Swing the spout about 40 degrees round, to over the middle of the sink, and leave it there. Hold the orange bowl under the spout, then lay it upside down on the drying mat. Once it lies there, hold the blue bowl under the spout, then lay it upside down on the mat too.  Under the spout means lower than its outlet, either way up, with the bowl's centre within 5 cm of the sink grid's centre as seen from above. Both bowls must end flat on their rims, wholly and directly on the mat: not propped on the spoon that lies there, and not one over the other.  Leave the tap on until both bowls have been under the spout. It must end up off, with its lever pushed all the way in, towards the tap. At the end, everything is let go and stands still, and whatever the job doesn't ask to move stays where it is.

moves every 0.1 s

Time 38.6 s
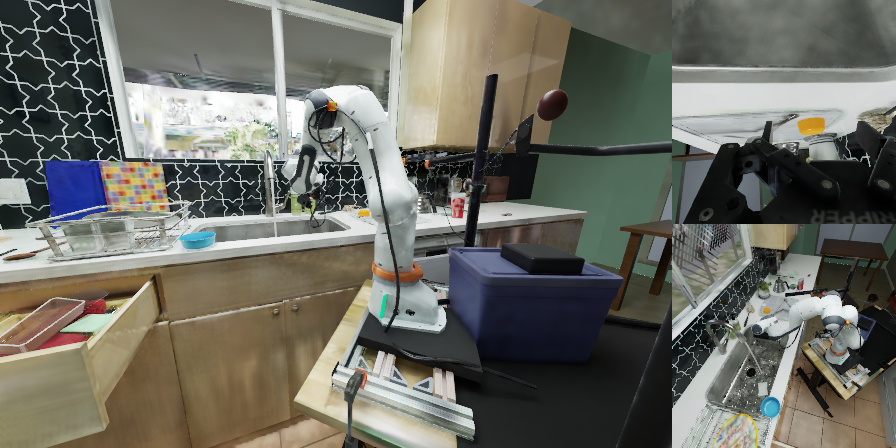C513 R497547558564565541454490588088e502450434

R475487462503498496500
R480488468503499496500
R478488466502498497460
R478488465503497497460
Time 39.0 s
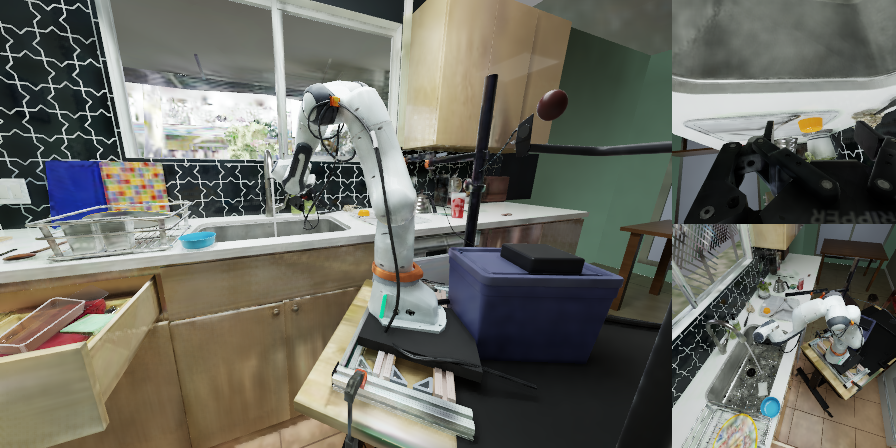C513 R488546550565561545451489587080e501449430

R475488462503497497460
R480488468502497497461
R479488467502497497471
R478487466502496498481
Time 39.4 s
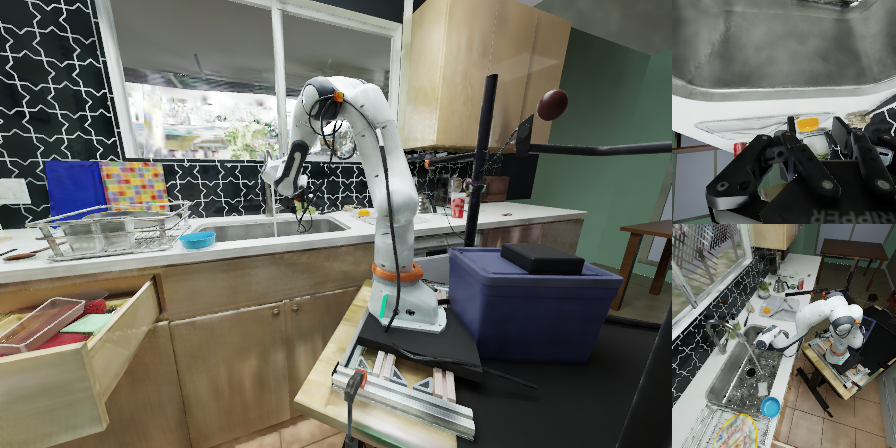C513 R480546541564559548448487584041e501447426

R475487462503495498491
R481487468502496498500
R480487467503495498500
R479487466503495498500
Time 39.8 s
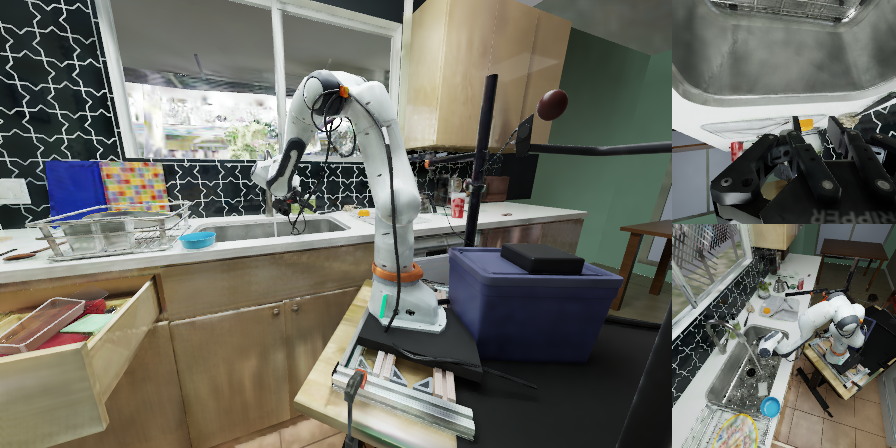C513 R471545532562557553444486581036e502446422

R476486463503494498500
R481487469502495498500
R480486469503495498500
R480486468503495498500
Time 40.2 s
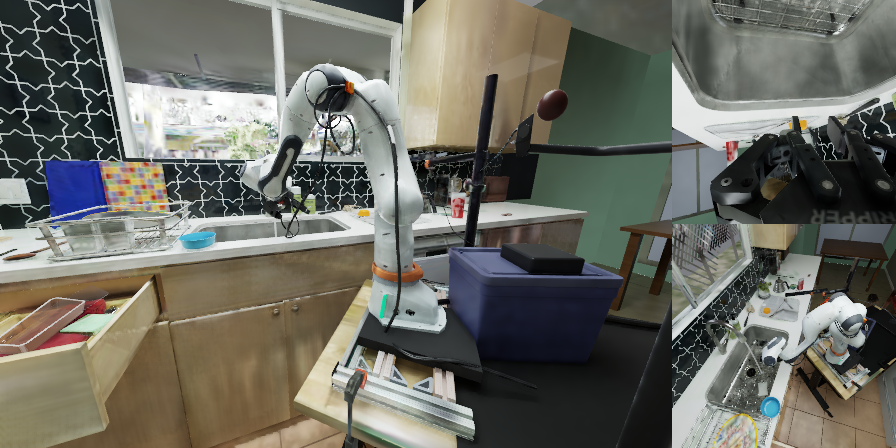C513 R463545523559556558439485578036e502445419

R476486465503495498500
R481486470503496498500
R480486470503495498500
R479486469503495498500
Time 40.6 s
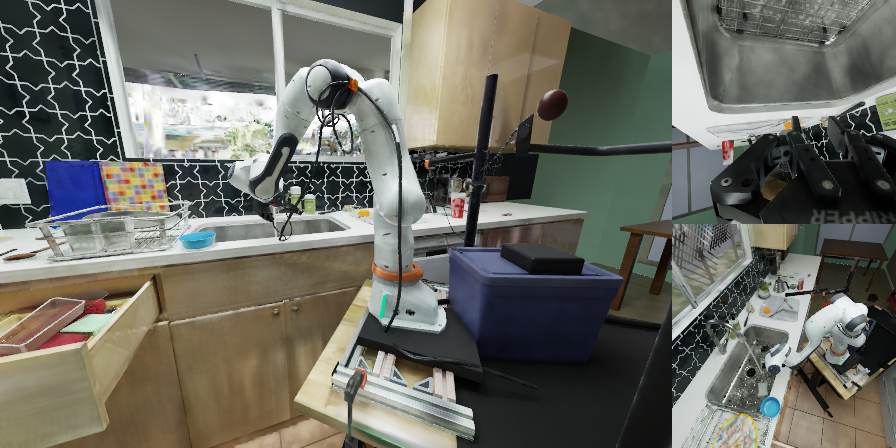C513 R455545514557555562435484574036e502445416

R476486466504494497500
R481486471504495498500
R479485471504495498500
R478485470504495498500
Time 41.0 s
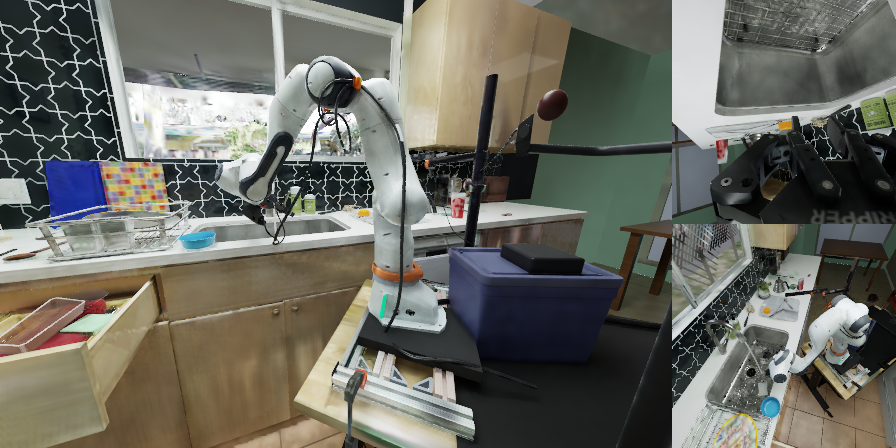C513 R447544505553553566431483570036e501445413

R474484467504494498500
R479484474504496498500
R477484473504495498500
R474484473504495498500
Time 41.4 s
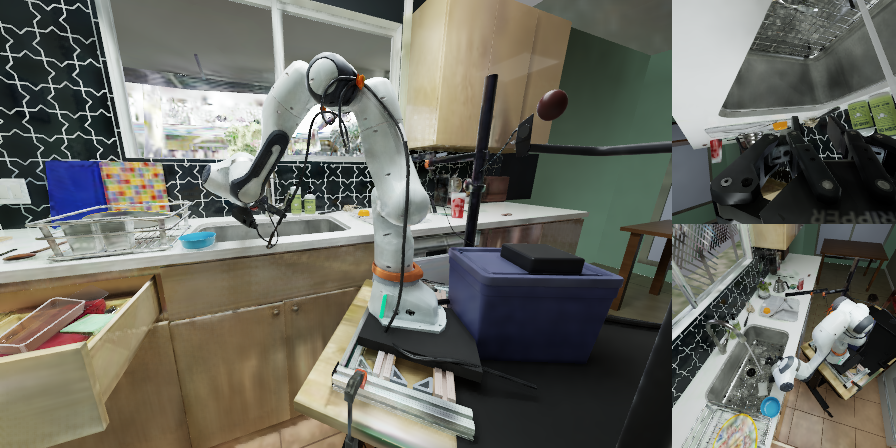C513 R440544496550551570427482565036e500445410

R470484469505494498500
R475485475505496498500
R474487474505496498500
R472489473505495499500
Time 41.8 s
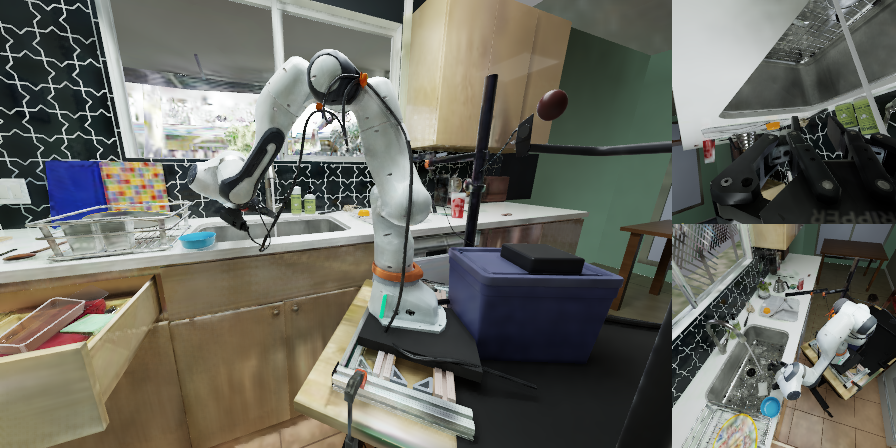C513 R433543487545550574423480561036e499445407

R468490470505494499500
R473490475505495499500
R472490474505495499500
R471490473506495499500
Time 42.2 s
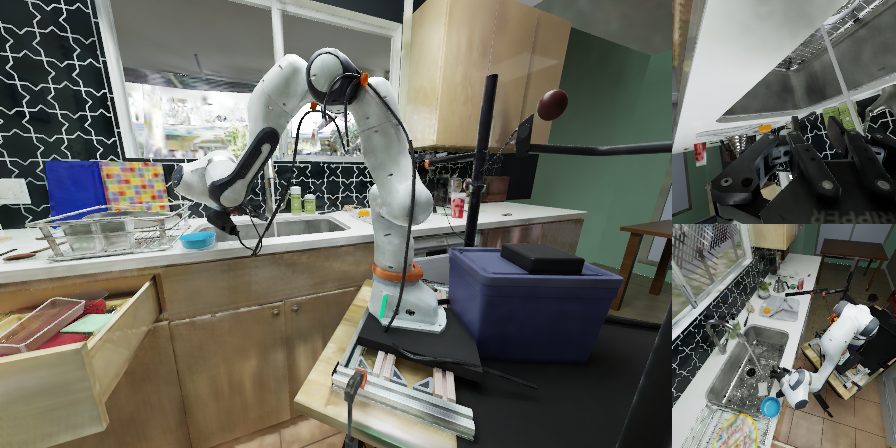C513 R425544478539550577419478555036e497446404

R468490469506494499500
R473490475506496499500
R472491473506496499500
R470491472506495500500
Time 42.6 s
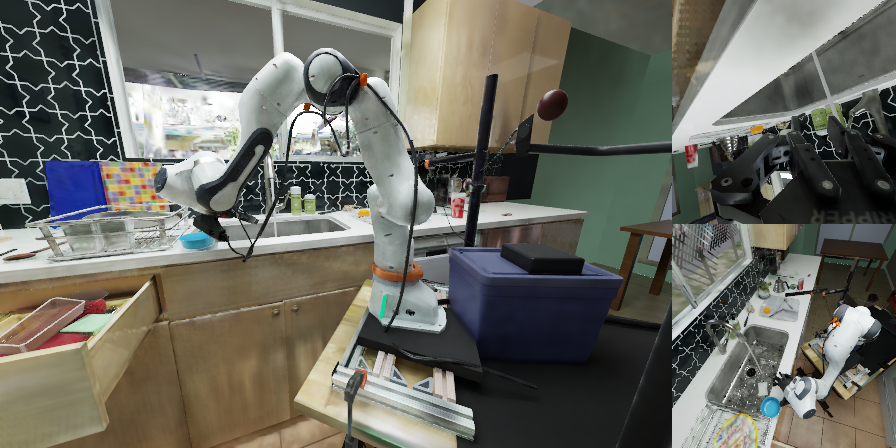C513 R417544469534548581416476549036e495448401

R467491468506494500500
R473490474505495500500
R472490473505495500500
R470491472505495500500
